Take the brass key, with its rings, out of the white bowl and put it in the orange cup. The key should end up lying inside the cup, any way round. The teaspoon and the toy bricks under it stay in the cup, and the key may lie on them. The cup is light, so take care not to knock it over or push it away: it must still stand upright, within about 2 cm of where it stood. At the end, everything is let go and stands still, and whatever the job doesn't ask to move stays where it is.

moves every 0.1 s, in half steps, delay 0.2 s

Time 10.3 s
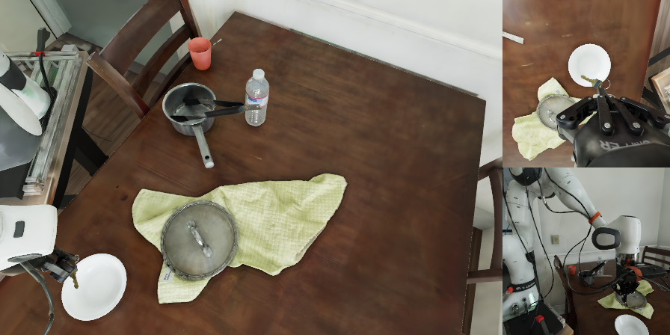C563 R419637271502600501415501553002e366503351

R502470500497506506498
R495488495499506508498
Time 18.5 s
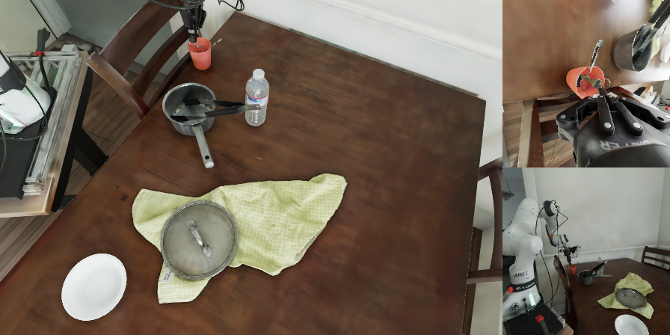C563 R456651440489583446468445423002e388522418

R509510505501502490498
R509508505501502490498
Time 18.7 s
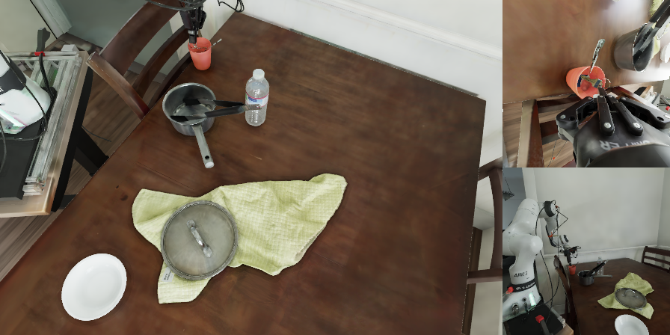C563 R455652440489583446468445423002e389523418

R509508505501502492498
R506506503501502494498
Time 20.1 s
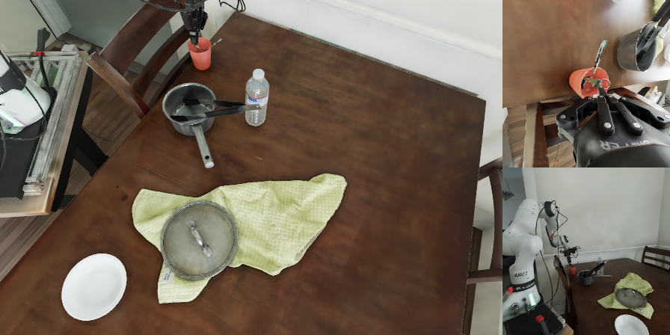C563 R457653441491584446465447423002e389523418

R500496498500500500508
R498496498
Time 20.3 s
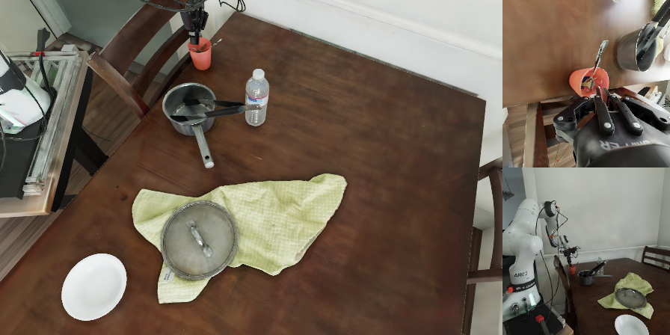C563 R457653441491584446465447423016e389523418

R498496498
R498496500
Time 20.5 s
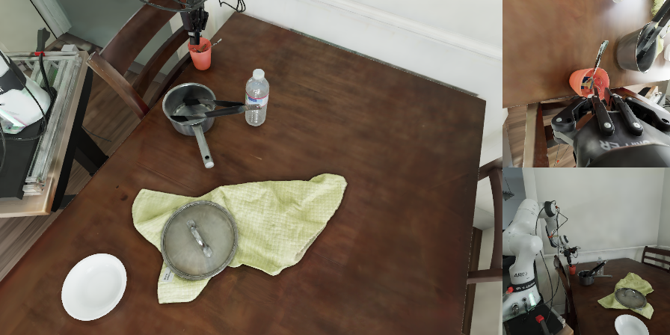C563 R457653441491584446465447423020e389523418

R498496500
R498496500
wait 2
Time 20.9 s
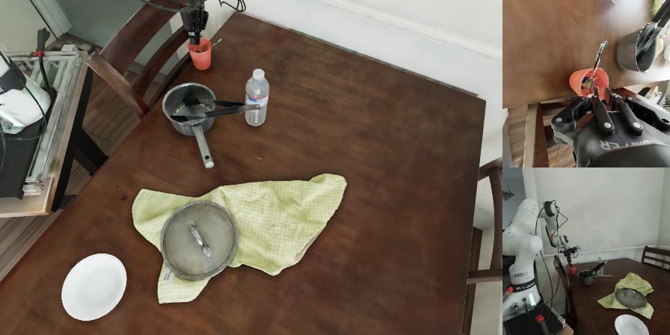C563 R457653441491584446465447423020e389523418

R500480504
R501464510
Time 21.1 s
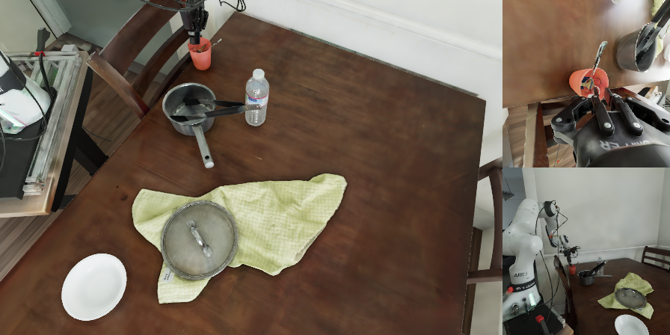C563 R457653441492584447465447423020e389523418

R502428520
R501398528
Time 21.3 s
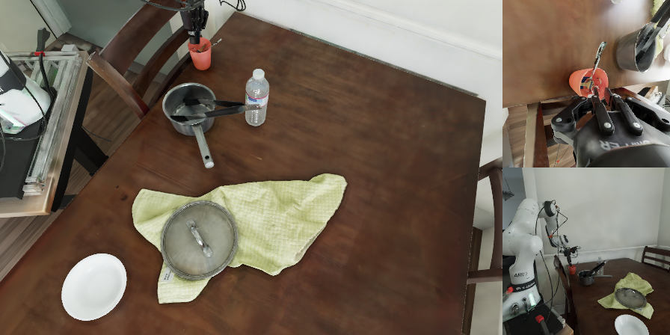C563 R457652441492584447465448422020e388522418

R504378537500500502530
R503370541500500504530
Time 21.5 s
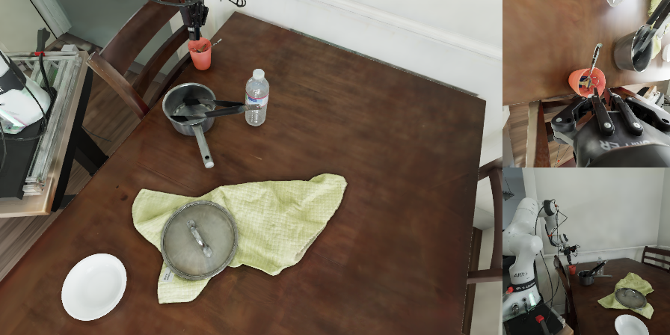C563 R457648442492584447464448423020e387521417

R502408532501498506527
R499450524501500506518
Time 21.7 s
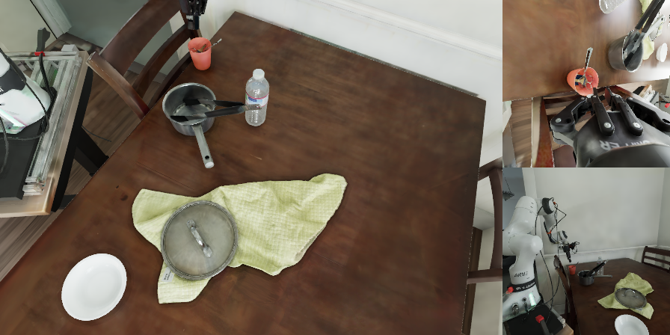C563 R458639444494584446464448423027e384518416

R496486514501500508509
R495506509501500510500
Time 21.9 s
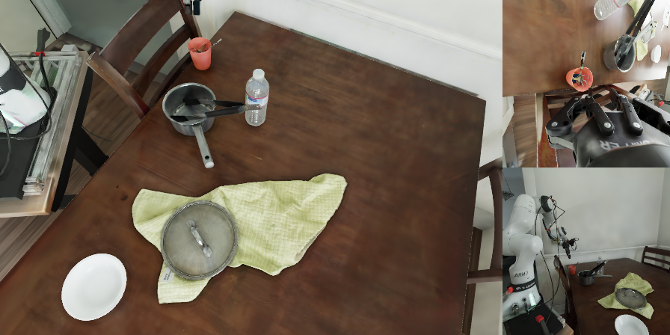C563 R458630446495584446463448423045e382516415

R497508510501500510500
R497508510501500508500
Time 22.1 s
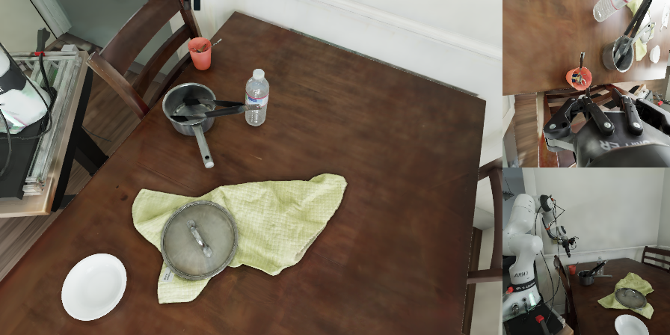C563 R458629446495584446463448423050e381515415

R501508510501500506500
R503506508
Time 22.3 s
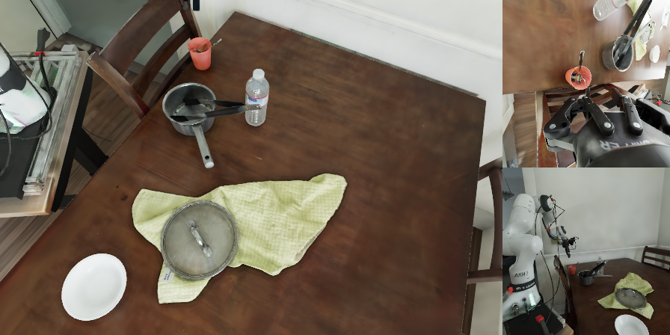C563 R457629446494584446464448423050e382515415

R505504507
R506502503
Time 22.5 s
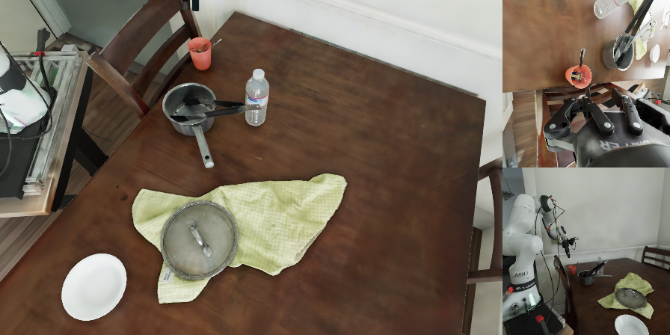C563 R457629447493584446465447423050e382516415

R504500500
hold
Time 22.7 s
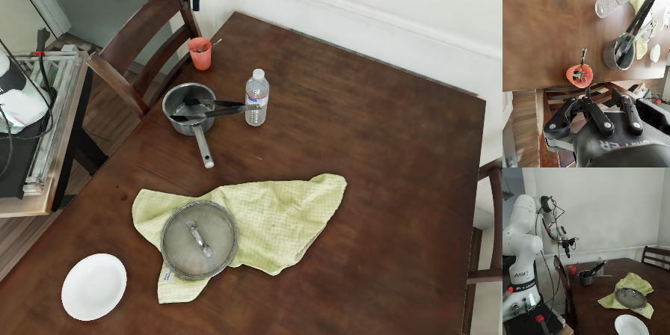C563 R457630448492584446466447422050e383516416

hold
hold
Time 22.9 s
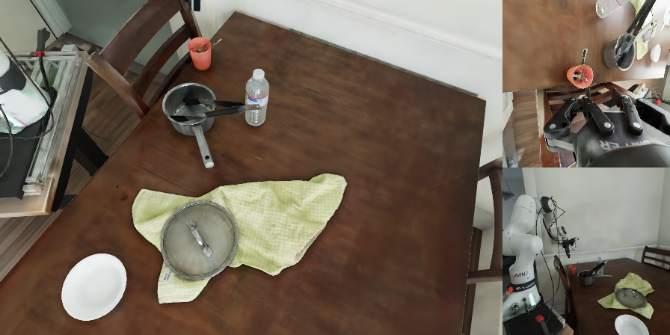C563 R458630448492584446465447422050e383517416

hold
hold
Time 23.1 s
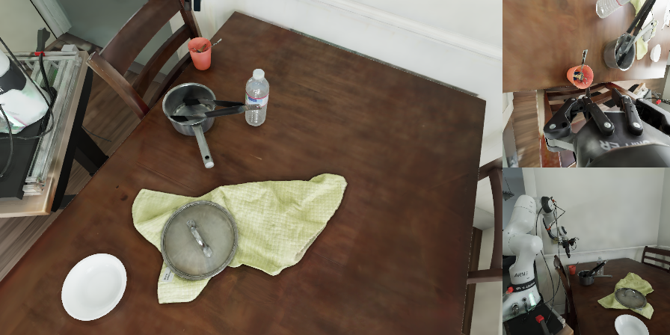C563 R458630448492584447465447422050e383517416

hold
hold
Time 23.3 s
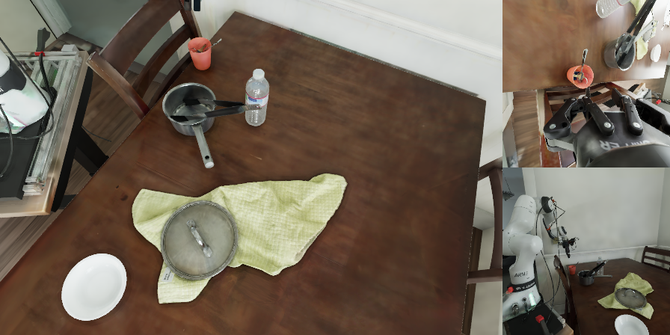C563 R458630448492584447465447422050e383517416

hold
hold
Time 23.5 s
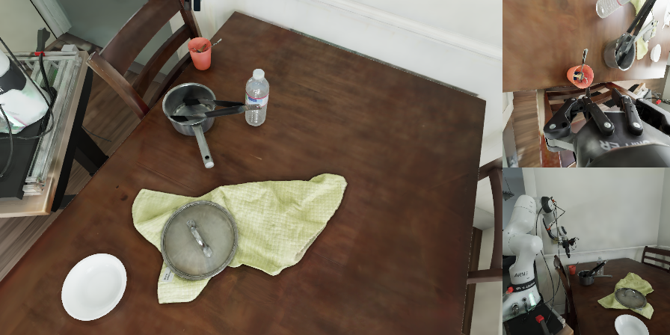C563 R458630448492584447466447422050e383517416

hold
hold
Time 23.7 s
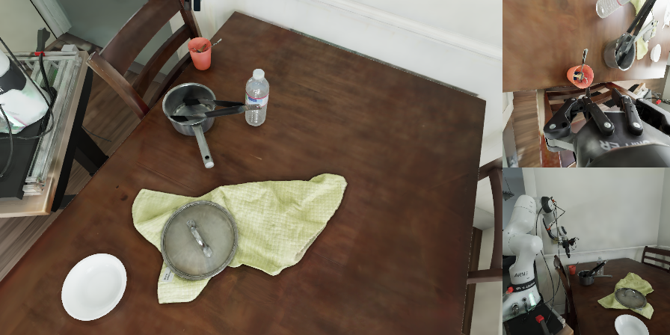C563 R458630448492584447466447422050e383517416

hold
hold
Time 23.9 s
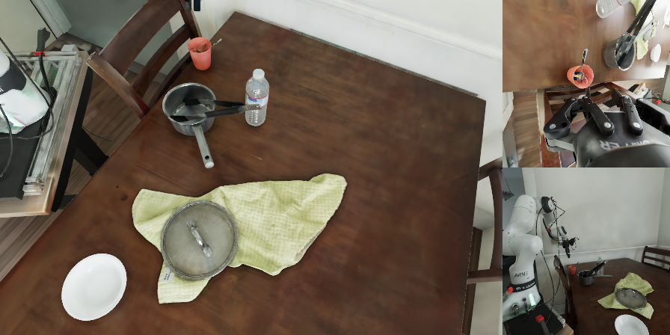C563 R458630448492584447466447422050e383517416

hold
hold
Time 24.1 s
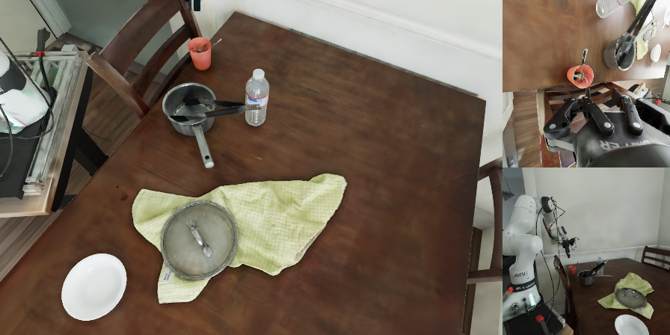C563 R458630448492584447466447422050e383517416

done
